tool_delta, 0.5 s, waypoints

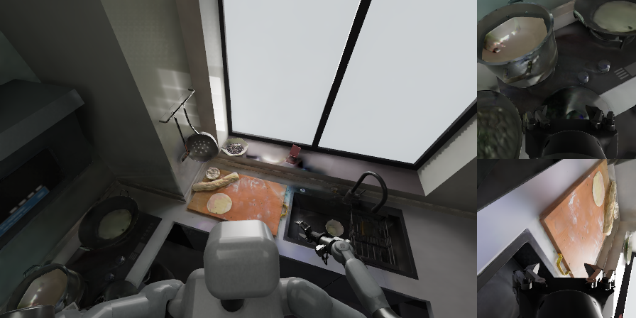R 315 1171 493, -44 63 64, -37 -77 52, 88. L -703 1111 116, -45 84 32, 70 10 71, 77. Camera 1499, -2 74 67, 100 3 0

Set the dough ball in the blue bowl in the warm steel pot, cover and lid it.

R500500500500500500501 L440529526501509478501
